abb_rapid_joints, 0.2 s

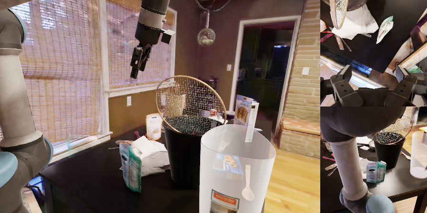R joints -223 -96 77 -56 -71 9, 409 -93 498, 4 41 -91, -81 -52 -26, 76. Camera 8 -598 523, 70 68 -22, 71 -71 3
MoveAbsJ [-223.3,-96.1,77.2,-55.8,-71.3,8.9], vmax, fine, tool0;
g_MoveTo 76.0;

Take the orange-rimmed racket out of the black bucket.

MoveAbsJ [-230.1,-78.9,56.3,-40.9,-60.9,6.4], vmax, fine, tool0;
g_MoveTo 51.1;
